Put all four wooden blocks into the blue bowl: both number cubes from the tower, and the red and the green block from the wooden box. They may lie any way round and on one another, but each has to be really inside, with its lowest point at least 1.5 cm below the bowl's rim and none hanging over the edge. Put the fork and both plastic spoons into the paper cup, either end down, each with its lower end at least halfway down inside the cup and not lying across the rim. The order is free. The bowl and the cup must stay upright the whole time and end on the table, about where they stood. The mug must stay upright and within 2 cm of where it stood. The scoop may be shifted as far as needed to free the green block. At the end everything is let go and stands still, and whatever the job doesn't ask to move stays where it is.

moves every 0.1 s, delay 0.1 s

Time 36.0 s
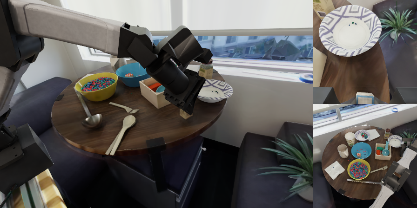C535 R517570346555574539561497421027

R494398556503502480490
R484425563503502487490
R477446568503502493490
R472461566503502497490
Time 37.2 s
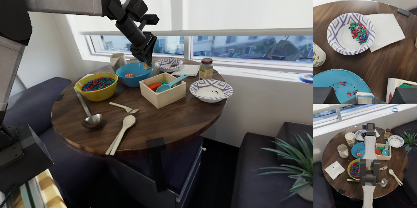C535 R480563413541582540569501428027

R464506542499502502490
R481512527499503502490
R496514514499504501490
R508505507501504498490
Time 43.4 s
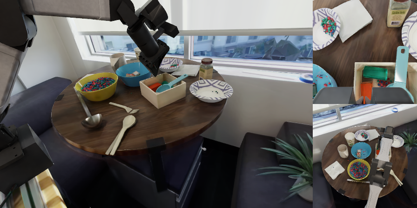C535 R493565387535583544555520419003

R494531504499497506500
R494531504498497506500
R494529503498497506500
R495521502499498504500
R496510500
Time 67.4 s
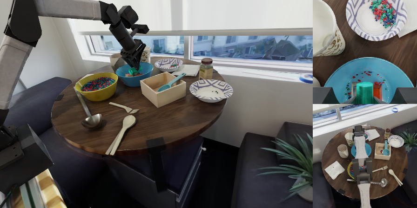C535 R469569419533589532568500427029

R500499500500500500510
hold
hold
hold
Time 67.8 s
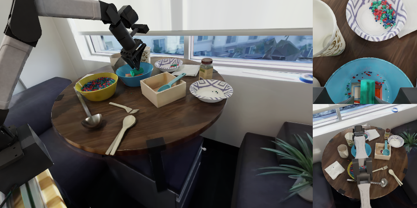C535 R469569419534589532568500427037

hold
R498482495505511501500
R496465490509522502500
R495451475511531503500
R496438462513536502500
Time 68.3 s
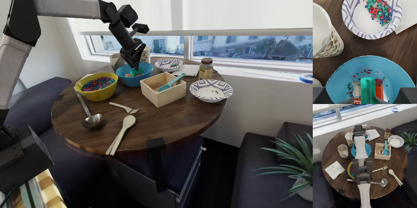C535 R467565418535589530557505418037

R500449445511540505500
R505468433507542509500
R508495425503542514500
R508512425501541517500
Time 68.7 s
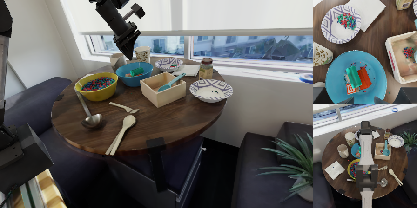C535 R468550399540589522520515403037

R509519425501540517500
R511518427501539515500
R513524428502537513500
R514532429502535513500
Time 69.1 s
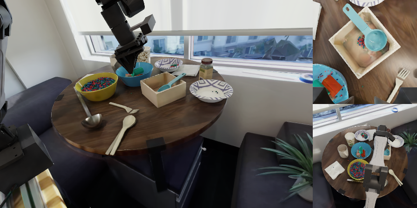C535 R474556375531595507476515404037

R506541440501529513500
R500547451501523513500
R493545469500515511500
R490538482500509509500
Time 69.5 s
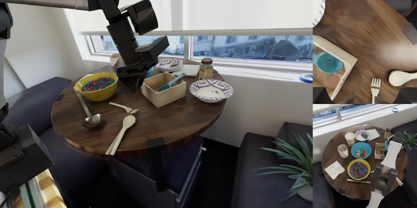C535 R477566355522598499449511415037

R491524492500505506500
R493515496501503504500
R494512498501502504500
R494512498501502504500
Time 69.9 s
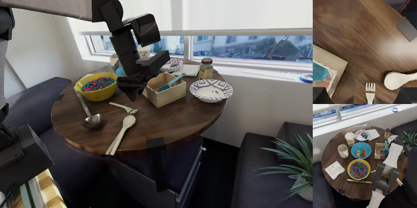C535 R476569355520598499447510416037

R494512497501501504500
R494512497501501504500
R495511497500501503500
R497508498
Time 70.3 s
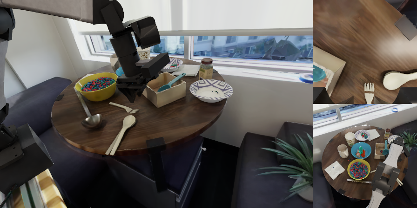C535 R475571354517599498446508416037

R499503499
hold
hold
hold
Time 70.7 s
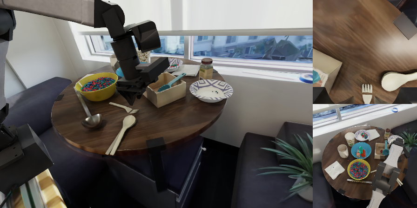C535 R475572354517599498445507417037

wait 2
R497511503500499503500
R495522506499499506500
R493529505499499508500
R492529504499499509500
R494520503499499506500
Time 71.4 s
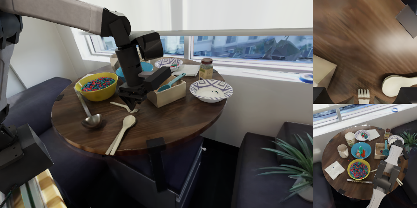C535 R474580354509600497445503417037

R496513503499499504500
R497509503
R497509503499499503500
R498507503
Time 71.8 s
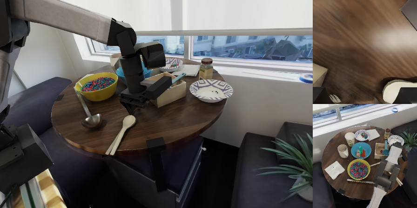C535 R473584354506600497444500417037

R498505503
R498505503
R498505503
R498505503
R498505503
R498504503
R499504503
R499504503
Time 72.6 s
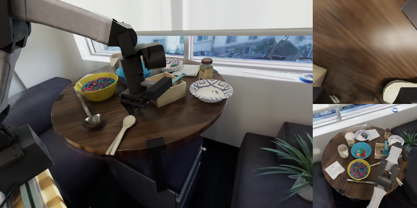C535 R473584354505600497444500417037

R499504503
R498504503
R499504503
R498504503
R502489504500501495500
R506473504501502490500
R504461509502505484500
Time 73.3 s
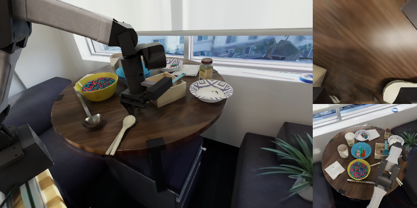C535 R473584354505600497444500417037

R503449514502507477500
R493451528502505476489
R486460539501503477489
R493478538500502484494
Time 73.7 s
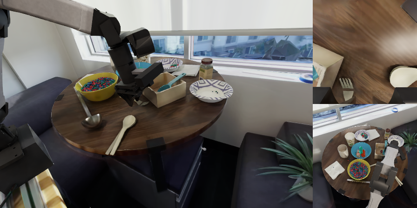C535 R471575363526597500444515419021

R505491530499502490500
R517493515499504491500
R523495504498504493500
R521491500499504493500
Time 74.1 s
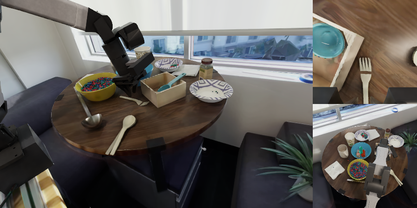C535 R470577372529596500444516418023

R518485499499503493500
R514482499500502493500
R513482498500502493500
R511484498500501494500
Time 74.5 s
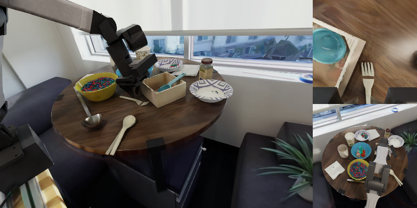C535 R472578373530595499444517419023

R511484498500501494500
R510485499500501494500
R507487499500501495500
R504490499500500496500
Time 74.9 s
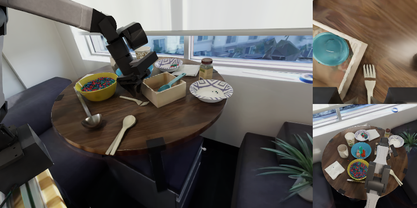C535 R473576372532595498444517419023

R503490500
R502490501
R501492501
R501495501
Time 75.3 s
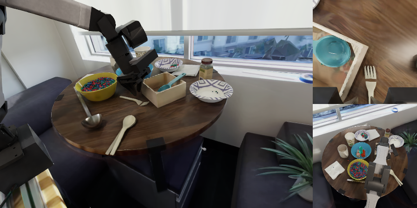C535 R474574372535594498444519420023

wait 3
R498512496499501504500
R497523493498501507500
R496528493497501508500
R494533493497501509500
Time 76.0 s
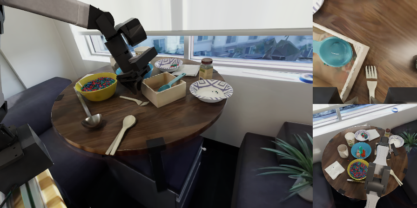C535 R475574372535594498444519420023

R492535494496501510500
R491534494497501510500
R492529495497500508500
R493524495498500507500
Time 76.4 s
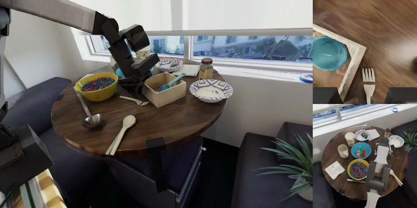C535 R474579372531595496443516420023

R493521495498500507500
R493521496498500507500
R493521496498500506500
R493521496498500506500
R494518496498500506500
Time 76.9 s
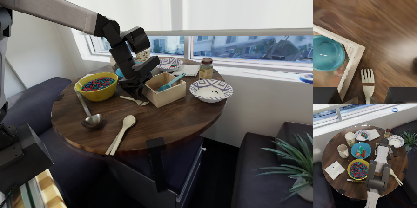C535 R474581371529595496442514420023

R495512497499500504500
R495510497499500504500
R495510497499500503500
R495510497499500503500
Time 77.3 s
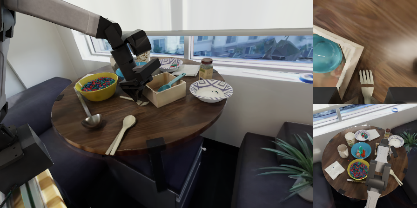C535 R474581371529596496442514420023

R495510497499500503500
R495510497498500503500
R495510497498500503500
R496510497498500503500
R496509497498500503500
R495509497498500503500
R495509497
R495510497
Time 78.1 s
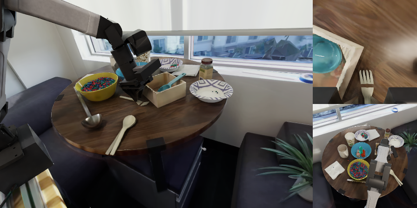C535 R474581371528596496442514420023

R495510497
R495509497
R495509497
R495509497
R497502498499500501500
R498494498500500499500
R498491498500500498511
R498487498500500498511
R497492497500500499506
R496497497499500500500
R495501497499500501500
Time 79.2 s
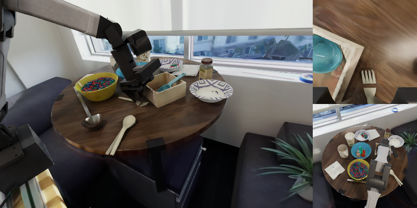C535 R474581371528596496442514420033

R494506497498500502500
R493509496498500503500
R493513496498500504500
R493512496498500504500
R493512496498500504500
R493512496498500504500
R493512496498500504500
R493512496498500504500
R493512496498500504500
R493512496497500504500
R493512496497500504500
R493512496498500504500
R493512496498500503500
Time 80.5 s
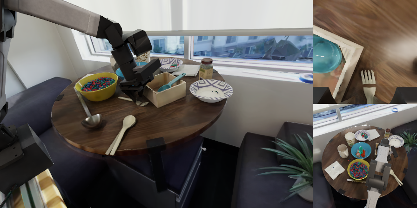C535 R474581371528596496442514420033

R493512496498500503500
R493512496498500504500
R493512496497500504500
R495496497499500500500
R498479498501500496500
R499473496501500494500
R500466495502500493500
R500467496502500493500
R501468498502500493500
R500472501502499494500
R499475501501499494500
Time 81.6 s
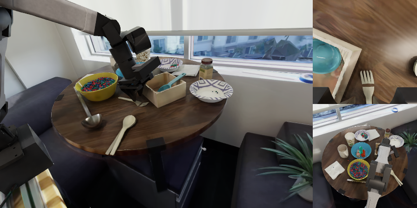C535 R474579370529596496441514420033

R500475501502499494500
R500475501502500494500
R501477502502500494500
R501483502501500496500
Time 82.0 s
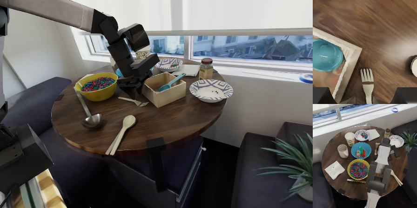C535 R474575370532595497442517420033

R500492501
hold
hold
hold
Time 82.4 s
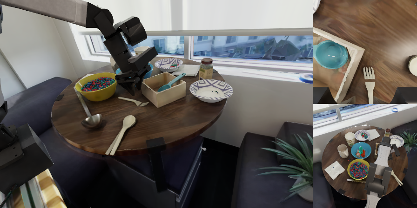C535 R474573369533594497442518420033

R496510501499500503500
R494520502498500505500
R493526501497500507500
R491533500496500509500
R491534500496499509500
R492532501497499508500
R493527501497500507500
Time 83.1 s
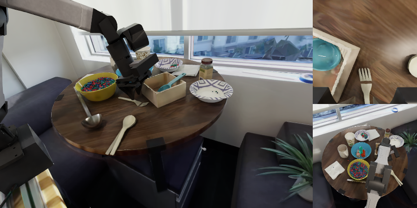C535 R473578369528596495442513420033

R493526501498500506500
R494523501498500506500
R495519502498499505500
R496517503499499504500
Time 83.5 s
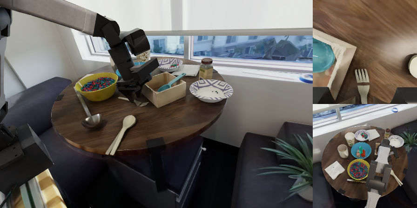C535 R472580368526596494441511420033

R497515503499500504500
R497515503499500504500
R497515503499500503500
R498511503
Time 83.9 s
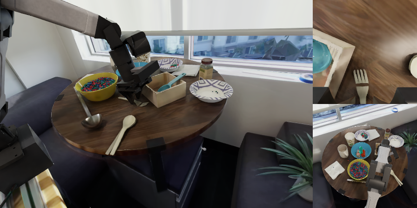C535 R471583368524597493441509420033

R500505502
R500504502
R500505502
R500505502
R500505502
R500505502
R500505502
R500504502
R500505502
R500505502
R500504502500500501468
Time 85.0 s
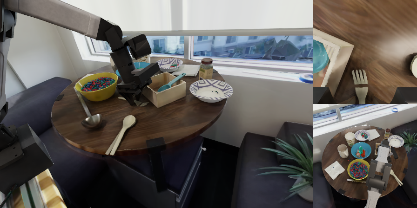C535 R471583369524597493441509419033

R499504502500500501468
R501504503501500500481
R501504504502500500488
R501503504502500500488
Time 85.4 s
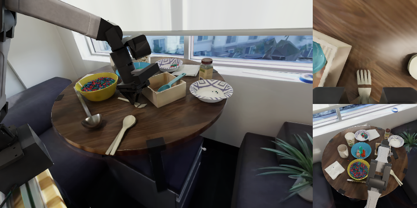C535 R471583368523597491441507419013

R501503504502500500488
R510493504503500497490
R518483503504500494490
R522461504505496488490
R523438504506491482490
R524409502505486473490
R527382500506482465490
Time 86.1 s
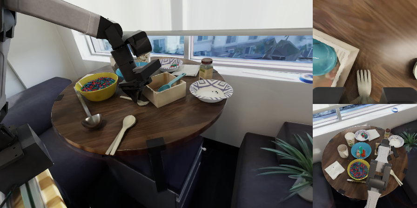C535 R475577369533594495446514417013

R525371513505478458490
R518376526503476457490
R506398545499474460490
R497416558497474462490
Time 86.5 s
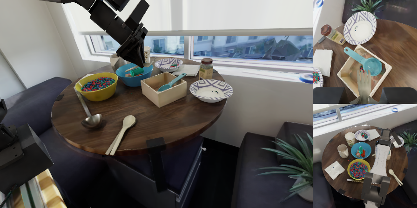C535 R485541380571569515480540411013

R492431564496475464490
R488441563495477466490
R487449562494479466490
R487453563494479465490
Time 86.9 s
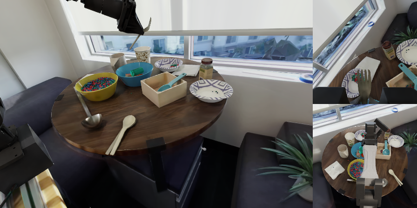C535 R483522409584535541524543413013

R486465564493479465490
R487481566491480465490
R487505565489480468490
R485520565487480470490
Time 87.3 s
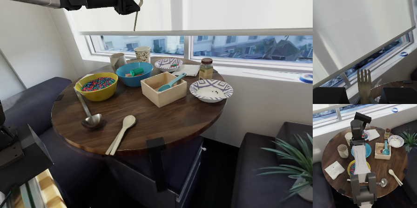C535 R479509435580497560558529424013

R486532554486482475490
R488536545487484479490
R492527529490488485490
R495517518492492489490
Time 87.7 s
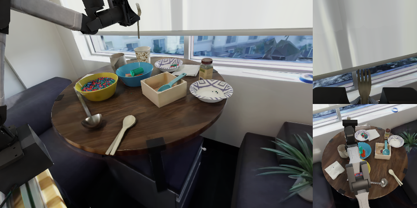C535 R476524453566489574575509434013

R497500507496495492490
R498488501499497493490
R499483499500499494490
R500484498500499495490
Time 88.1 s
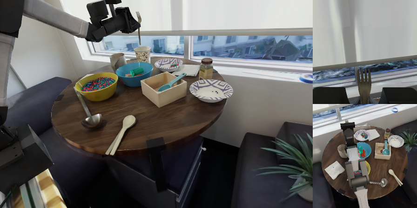C535 R475528455563489577577504437013

R500485498500499496490
R500485498500499496490
R500486497500500496490
R501486497
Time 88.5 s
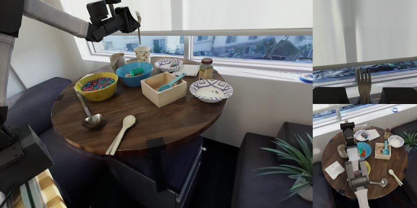C535 R475528455562489577578502437013

R501486497
R500486497
R500487497
R500487498
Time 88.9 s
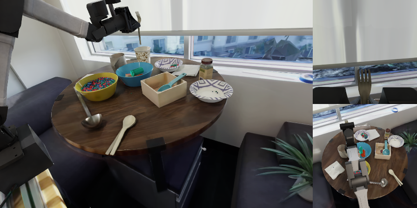C535 R475528455562489577578500437013

R500487498
R500487498
R499489499
R499493499
hold
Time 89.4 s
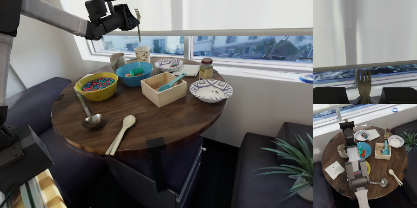C535 R475524455562486577578500437013

R501503500
R501504500
R501504500
R500504501
R500504501
R501504501
R501503500
R501503500
R500503500
R502518502498500503490
R503533504495500505490
R505549505493500506490
R506564507491500508490
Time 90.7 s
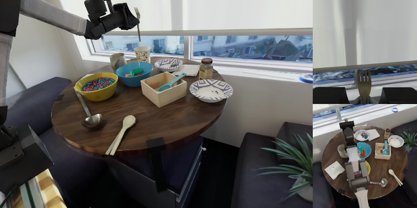C535 R475525455562488577578500437013

R506571507489500509490
R505568506489500509490
R503557504491500508490
R503547503493500507490
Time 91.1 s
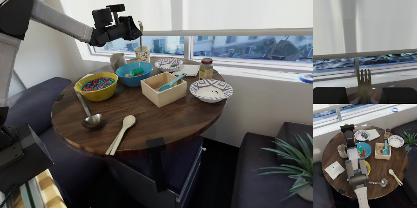C535 R476541456563500578578500437013

R503540503494500506490
R503536504495500505490
R502530503496500504490
R501525502497500503490
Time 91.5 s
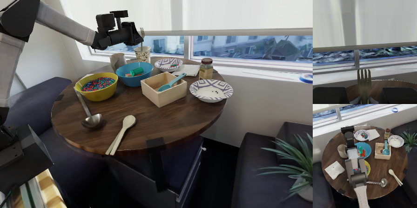C535 R476546457563504578578500437013

R501522502497500503490
R501521502498500503490
R501521502498500503490
R501522502498500503490
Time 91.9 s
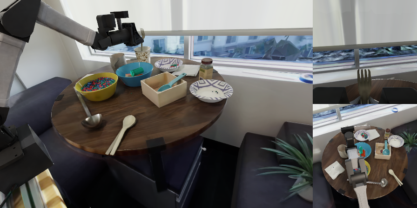C535 R476547457563505578578500437013

R500519501498500502490
R500512500
R500504500
hold
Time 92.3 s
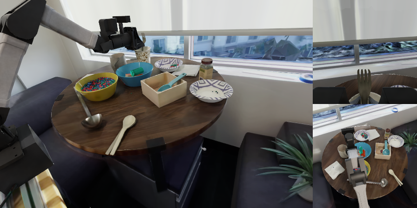C535 R476552457562508578578500437013

hold
R500501500500500500530
R500502499500500500530
R500501499500500500527
